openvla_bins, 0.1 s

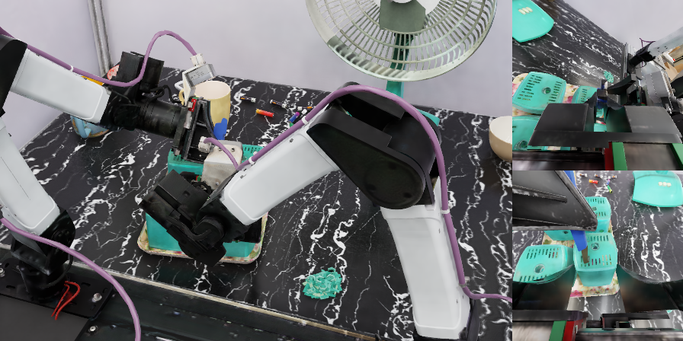R -47 72 960, 18 -29 94, 98 11 -15, 82. L -48 -19 948, 96 28 1, -5 19 -98, 11. Camera 714, 0 -79 -61

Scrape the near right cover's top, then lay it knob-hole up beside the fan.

128 128 128 128 128 128 123 127 129 126 126 128 129 0
